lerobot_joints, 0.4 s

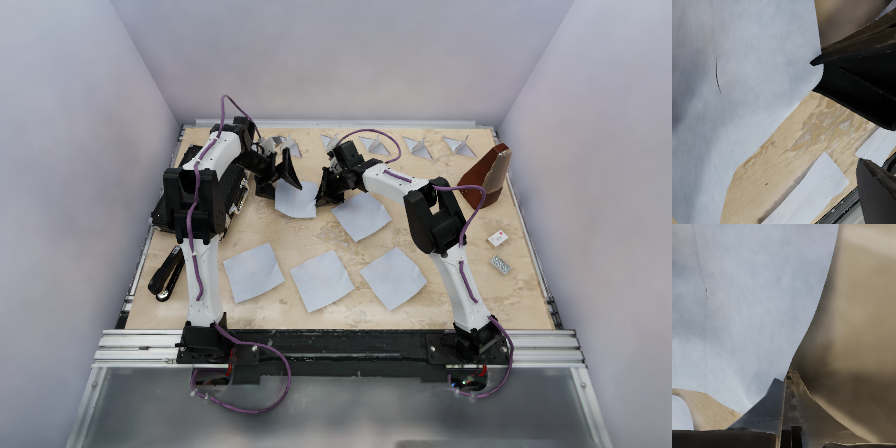R joints 33 140 108 -22 -28 41, 425 83 15, 18 67 -72, 7 -74 -67, 0. L joints -4 134 112 -62 41 -8, 433 164 66, 3 -65 -76, 2 -76 65, 87. Camera -106 21 856, 48 0 -88, 0 -100 0
{"right_j1.pos": 32.5, "right_j2.pos": 140.4, "right_j3.pos": 108.5, "right_j4.pos": -21.6, "right_j5.pos": -27.5, "right_j6.pos": 41.4, "right_grip.pos": 0, "left_j1.pos": -3.8, "left_j2.pos": 134.3, "left_j3.pos": 112.5, "left_j4.pos": -61.8, "left_j5.pos": 40.5, "left_j6.pos": -8.0, "left_grip.pos": 100}

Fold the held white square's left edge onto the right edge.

{"right_j1.pos": 32.6, "right_j2.pos": 140.8, "right_j3.pos": 108.0, "right_j4.pos": -23.7, "right_j5.pos": -26.1, "right_j6.pos": 41.0, "right_grip.pos": 0, "left_j1.pos": -2.2, "left_j2.pos": 135.0, "left_j3.pos": 111.4, "left_j4.pos": -59.9, "left_j5.pos": 50.9, "left_j6.pos": -7.1, "left_grip.pos": 100}
